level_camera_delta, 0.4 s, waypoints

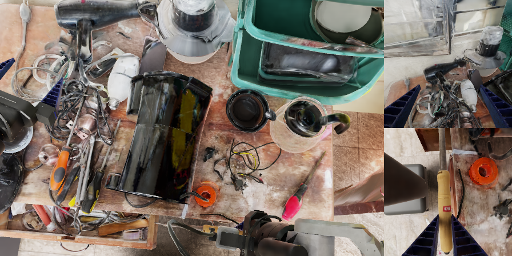R 105 913 -21, -41 91 9, 15 -3 99, 21. L -302 666 285, 35 30 89, 93 4 -38, 103. Camera 951, 0 97 25, 100 0 0

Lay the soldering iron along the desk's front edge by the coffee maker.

R455506521504495500487
